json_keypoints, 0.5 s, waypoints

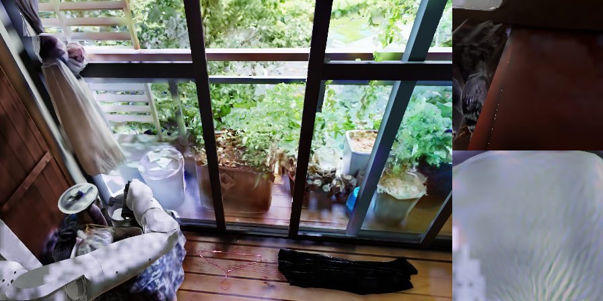R 632 -55 420, -6 37 -93, 99 15 -1, 60. L 196 319 845, -2 1 -100, -5 100 1, 89. Camera -262 -742 1707, 73 13 -67, 12 -99 -7
{"right": {"points": [639.9, -99.1, 531.7, 592.6, -60.7, 420.7, 672.1, -48.7, 420.1]}, "left": {"points": [198.9, 317.5, 964.6, 193.0, 373.5, 845.4, 198.9, 264.5, 844.0]}}

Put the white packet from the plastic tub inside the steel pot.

{"right": {"points": [635.7, -87.1, 528.4, 596.0, -55.0, 414.2, 665.6, -44.3, 414.7]}}
